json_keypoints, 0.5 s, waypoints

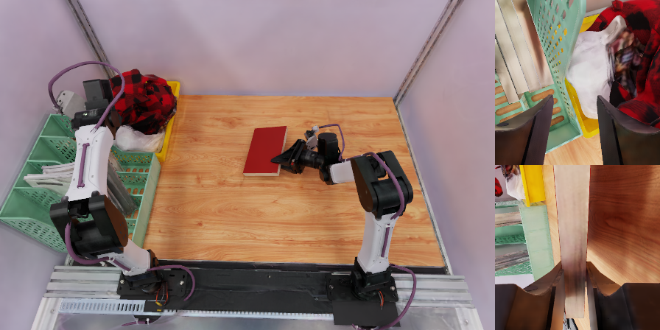R 401 -66 61, 44 82 -36, -5 -37 -93, 19. L 384 461 242, 46 63 -62, 89 -35 29, 40. Camera -168 13 939, 53 2 -85, 3 -100 -1
{"right": {"points": [347.8, -164.6, 103.8, 401.9, -58.6, 79.1, 399.9, -73.2, 42.8]}, "left": {"points": [329.2, 385.2, 316.9, 410.7, 450.6, 250.6, 357.1, 471.9, 233.2]}}

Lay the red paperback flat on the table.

{"right": {"points": [345.5, -167.9, 95.1, 396.9, -65.3, 58.8, 395.3, -72.9, 40.4]}, "left": {"points": [328.7, 387.0, 316.3, 409.4, 453.1, 250.0, 356.7, 473.9, 233.0]}}
